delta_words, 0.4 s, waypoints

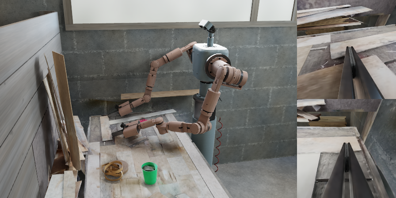R -307 851 1942, -91 40 -13, -15 -1 99, 0. L -233 848 1620, -93 36 8, 9 0 100, 0. Camera 870, 0 34 94, 100 0 0

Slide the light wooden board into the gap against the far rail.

R right 0 tipaway 0 L right 1 down 1 near 4 tipaway 0
